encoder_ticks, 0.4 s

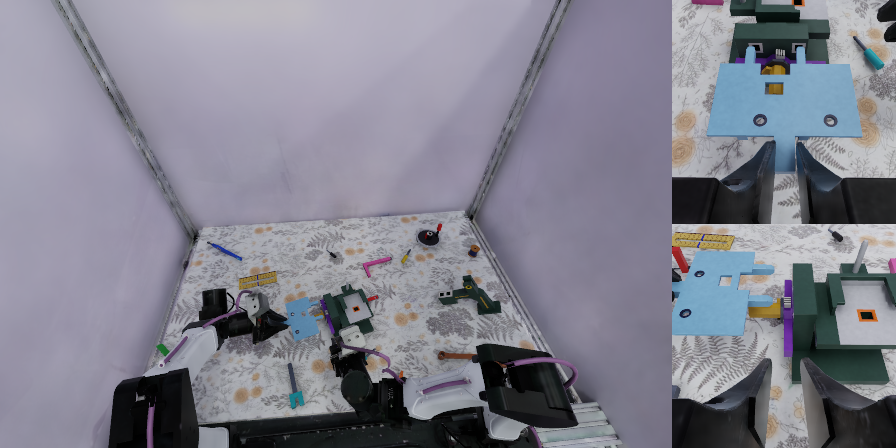R joints 78 96 38 41 62 13, 218 35 127, 95 27 -13, 28 -96 1, 24. L joints 5 83 40 -15 73 56, 285 179 113, 24 -94 -26, -97 -25 1, 16. Camera -95 53 879, 70 -5 -72, -9 -100 -2
2934,3135,2485,2518,2748,2202,24,2102,2990,2503,1876,2874,2684,16

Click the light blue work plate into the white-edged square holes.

2934,3135,2485,2518,2748,2202,24,2077,3005,2466,1987,2856,2620,0
